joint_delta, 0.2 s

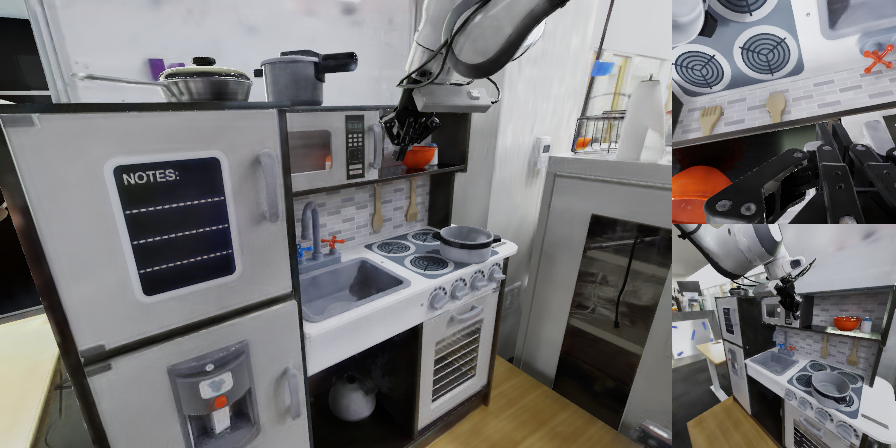R joints -81 32 71 -115 -54 148 35, 679 -167 266, 50 -8 -86, 24 97 5, 7. Camera 157 332 342, 80 -51 -30, -55 -84 -4

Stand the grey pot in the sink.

R522450436462475506648509
